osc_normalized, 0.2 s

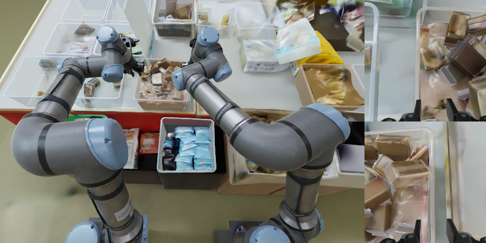R 740 -53 221, 26 14 -95, 0 -99 -15, 35. L 736 231 222, 27 -14 -95, 0 -99 14, 36. Camera 37 -8 999, 48 0 -88, 2 -100 1

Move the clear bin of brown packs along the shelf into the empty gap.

[0.039, 0.008, -0.001, 0.000, 0.000, 0.000, 0.18, 0.038, 0.009, 0.000, 0.000, 0.000, 0.000, 0.18]
